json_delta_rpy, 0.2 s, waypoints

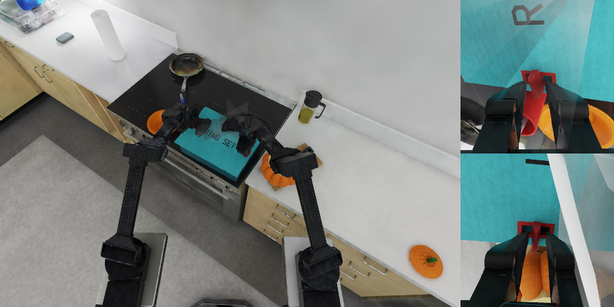R 494 -85 116, 0 0 -100, 90 -43 0, 19. L 637 182 119, 34 -7 -94, -75 58 -32, 22. Camera -99 -23 1082, 51 2 -86, 5 -100 1

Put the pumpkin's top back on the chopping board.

{"right": {"position": {"x": -1.9, "y": -0.9, "z": 33.0}, "rotation": {"roll": 0.1, "pitch": 0.7, "yaw": 0.0}, "grip": 0.47}, "left": {"position": {"x": -2.4, "y": -0.5, "z": 30.3}, "rotation": {"roll": 0.1, "pitch": 0.5, "yaw": 0.0}, "grip": 0.46}}
